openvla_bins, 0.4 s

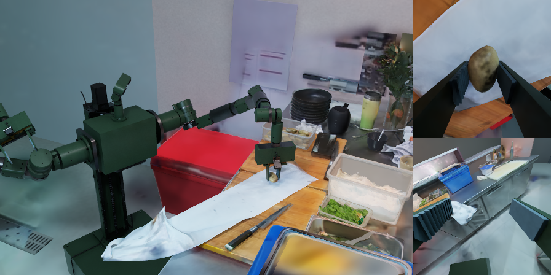R -631 54 1466, 58 68 -46, -82 49 -31, 86. L 272 162 1765, 0 88 48, -98 8 -15, 37. Base. Head 48 29. Camera 1067, 0 -88 -47

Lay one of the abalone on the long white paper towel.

128 128 128 128 128 128 254 128 146 137 128 128 129 92 128 128 128 128 128
